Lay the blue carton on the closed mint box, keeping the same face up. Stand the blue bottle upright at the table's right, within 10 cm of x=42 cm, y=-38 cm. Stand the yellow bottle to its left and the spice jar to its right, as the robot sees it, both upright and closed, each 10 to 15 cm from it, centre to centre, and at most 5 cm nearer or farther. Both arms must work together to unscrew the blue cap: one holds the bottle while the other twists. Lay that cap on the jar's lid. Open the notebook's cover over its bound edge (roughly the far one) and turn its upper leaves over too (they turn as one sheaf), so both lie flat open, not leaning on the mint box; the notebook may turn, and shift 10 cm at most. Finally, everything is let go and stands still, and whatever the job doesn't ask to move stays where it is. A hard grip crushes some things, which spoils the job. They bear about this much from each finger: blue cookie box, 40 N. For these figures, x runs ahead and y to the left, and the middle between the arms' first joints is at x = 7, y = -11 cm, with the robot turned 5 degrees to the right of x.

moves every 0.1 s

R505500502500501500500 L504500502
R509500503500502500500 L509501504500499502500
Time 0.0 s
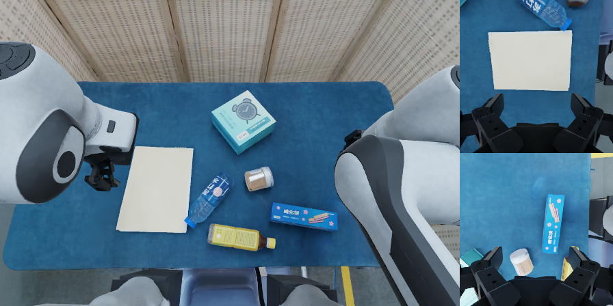C568 R564635291500600499491499400085e555550173 L436635297499600500495500400085e432551179

R521500507500506500500 L520502509500498504500
R531500511500508500500 L530504513499497506500
R542501514500511499500 L540507518499497508500
R547502516499512499500 L544509520498496508500
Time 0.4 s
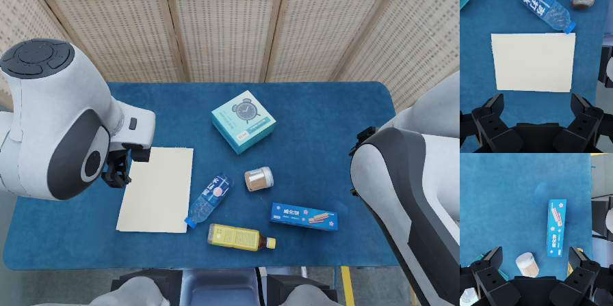C568 R571634293499600501484501401085e555550175 L443635299493600500497500400085e434549182

R549504516499513499500 L546512521498496508500
R550505516498513499500 L546514520498495508500
R550506515498513499500 L545516518498495509500
R550506514498513499500 L544517516498495509500
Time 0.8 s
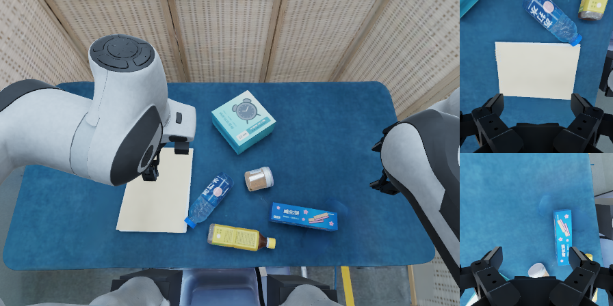C568 R584634296499600501473501404085e555547182 L456638303485599499501499400085e437546191

R550508512498514499500 L543519513498496510500
R550510510498514498500 L542520510498496510500
R549513508498513498500 L541522507498496510500
R549515506498513498500 L541523504498496510500
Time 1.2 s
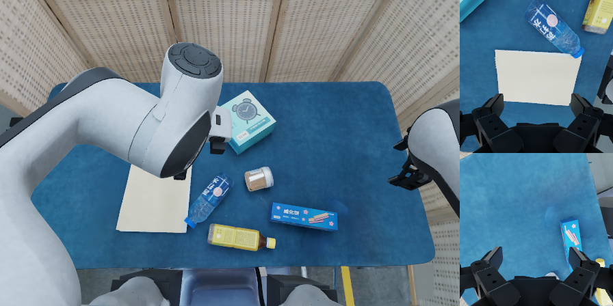C568 R597636298499600501461501408085e556545188 L469643305476597497505498400085e440544201

R547517506499513499500 L540525501498496510500
R546518506499513499500 L539526499498495510500
R538516506498510499500 L538527498498495510500
R530514506498508498500 L538528498498495510500
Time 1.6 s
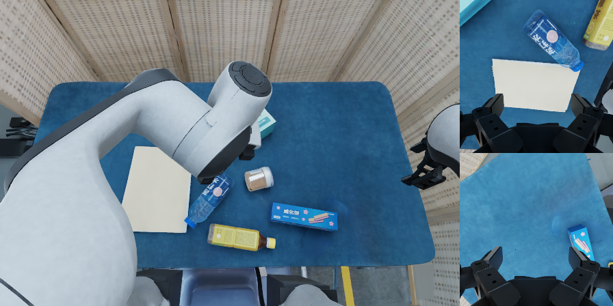C568 R608640299498600502451501413085e558543195 L480650304469595496508499400085e443543212

R519510506498505498500 L538527501497495511500
R512507505498504498500 L538527503497495511500
R509505503499503498500 L539528506497495511500
R508503502 L540529508497495510500
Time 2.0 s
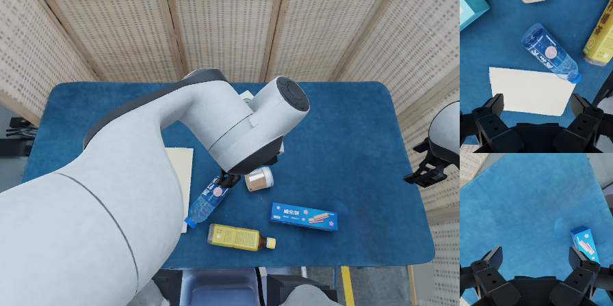C568 R610641300499600501449500414085e559543198 L491657304460592494512499401085e446544226

R507503501 L541529509497495510500
R507503501 L541530509496495511500
R506503501 L542530509497495511500
R504503501 L542530509497495511500
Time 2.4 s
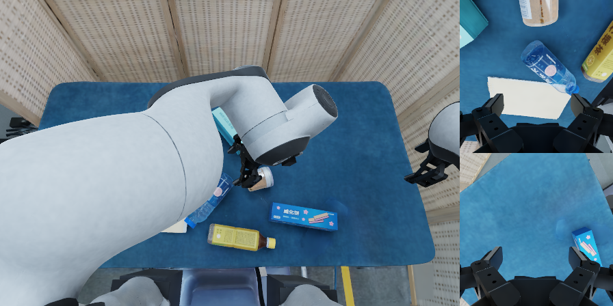C568 R612642300500600501448501415085e559543198 L502664305453588491515498401085e451550244

R502502501 L543530509497495511500
L542530509497495511500
L541530510498495511500
L541531511498495512500
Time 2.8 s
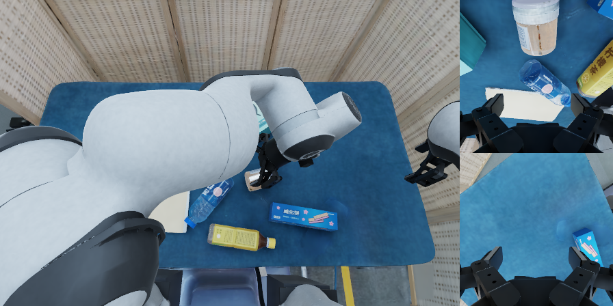C568 R612642301500600500447500415085e559543199 L514671306446584488519498402085e459560258

L540529511499495512500
L538527511499495511500
L531522510499496509500
L526519510500496508500
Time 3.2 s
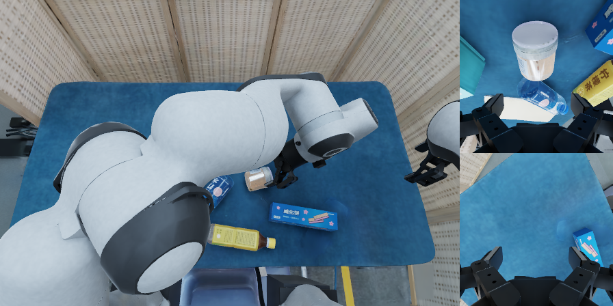C568 R612642301500600500447500415085e559543199 L524678307441579485522498403085e469572266

L521515509500497507500
L517512509500497507500
L515510507500498506500
L513509506501498506500
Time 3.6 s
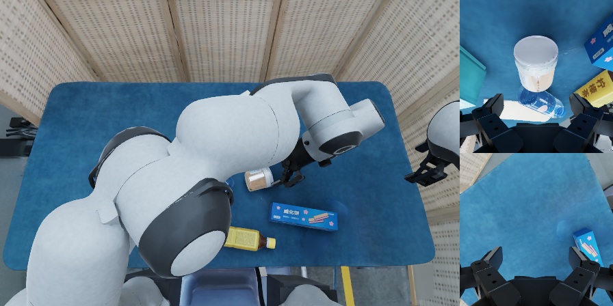C568 R612642301500600500447500415085e559543199 L529681309438577483524498403085e475579269

L510508505501498505500
L509507505501499505500
L508507505501499505500
L508507505501499505500
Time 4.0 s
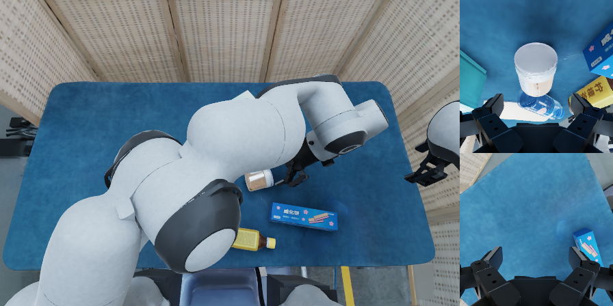C568 R612642301500600500447500415085e559543199 L531682309437576482525498403085e478583270

L507507504501499505500
L505506504501499505500
L502504503501499504500
L501503503501499504500
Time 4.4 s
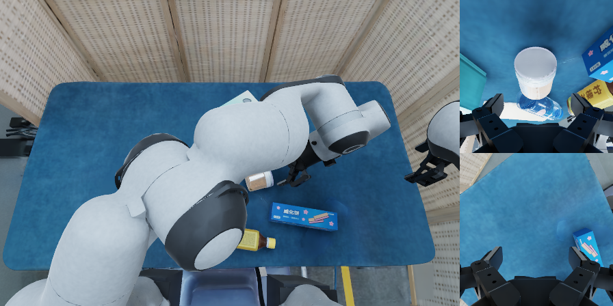C568 R612642301500600500447500415085e559543199 L533683310436575481526498403085e480586270

L500502503501500503500
L499502503501500503500
L500503502
L500502501
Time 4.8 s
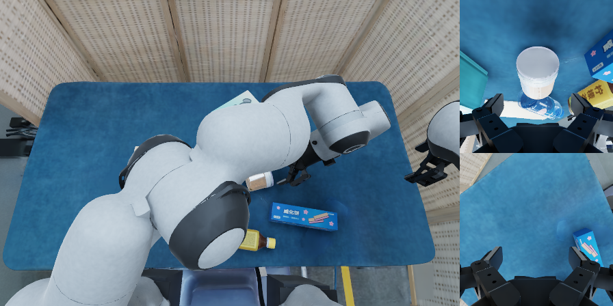C568 R612642301500600500447500415085e559543199 L533684310435573482526499404085e481587270

hold
hold
hold
hold
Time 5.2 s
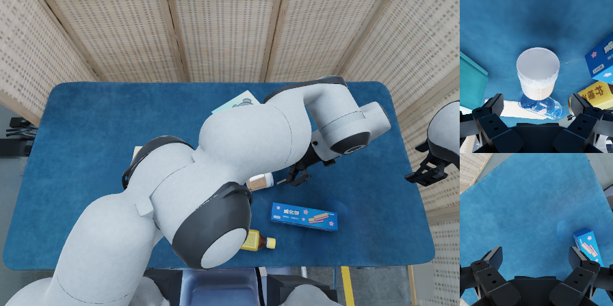C568 R612642301500600500447501415085e559543199 L533684310434573482526500404085e481588270

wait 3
L497504499
L496509498
L491521497
L487531496500502500500
L489530496
L489530496
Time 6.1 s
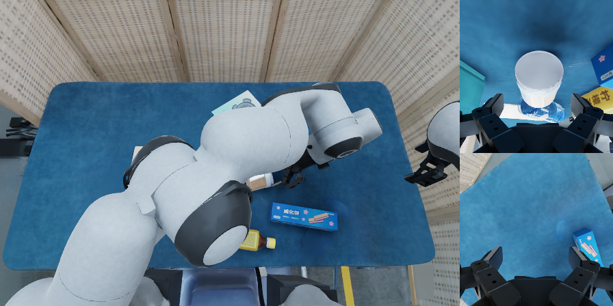C568 R612642301500600500447500415085e559543199 L530690310432571482525500403085e481589271

L490527496
L490524497
L492519498
L493516498
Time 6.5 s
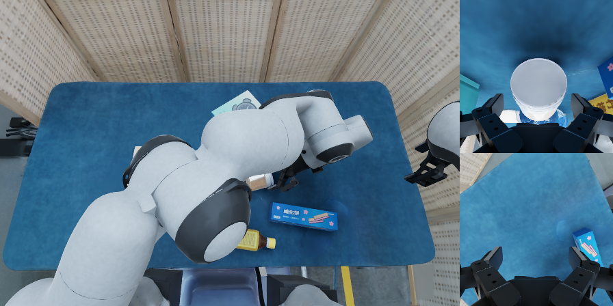C568 R612642301500600500447501415085e559543199 L528696309432571482525500403085e481590272

L494515498501501497500
L494514498501501497500
L494514497
L494512497
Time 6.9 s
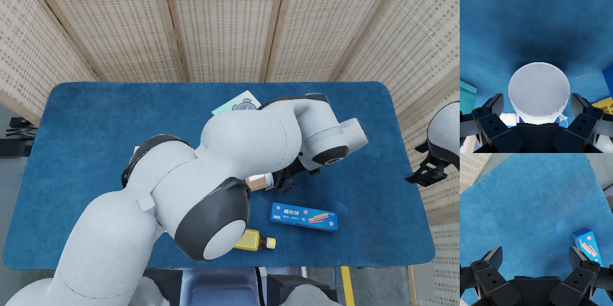C568 R612642301500600500447501415085e559543199 L526699309432571483524500403085e480590272

L494511498
L494511498
L496509498
L497507498
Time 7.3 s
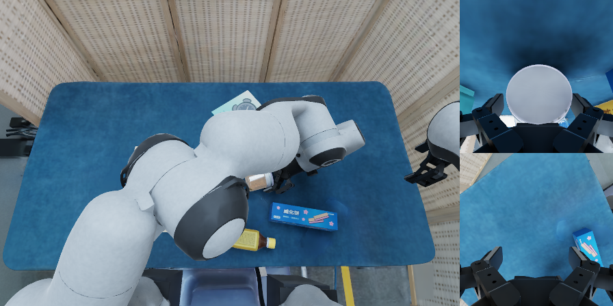C568 R612642301500600500447501415085e559543199 L525700308432571483524499403085e480590272

L498506499
L498505499
L498505499501500497460
L497504499501500498460
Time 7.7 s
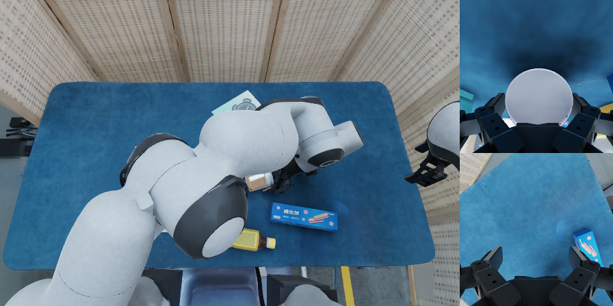C568 R612642301500600500447500415085e559543199 L525702308433572483524500403076e480590273

L497501499501500499460
L498498499500500499460
L499497499500500500460
L499497499500500500460
